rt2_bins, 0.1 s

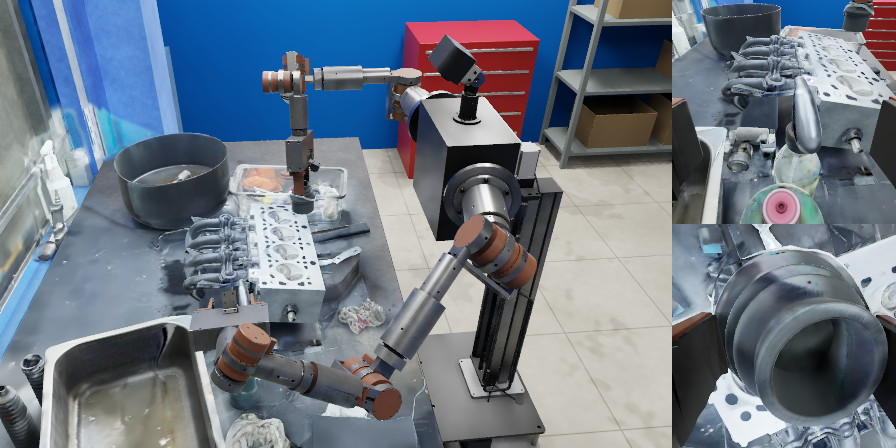R 381 -53 299, 1 24 -97, 26 94 23, 58. L 549 418 306, 5 -95 -30, -100 -6 1, 71. Camera 426 1314 1107, -8 -82 -56, -99 10 0

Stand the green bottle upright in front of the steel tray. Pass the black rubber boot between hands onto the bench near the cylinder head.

0 129 127 128 128 128 128 192 128 128 126 128 128 128 1
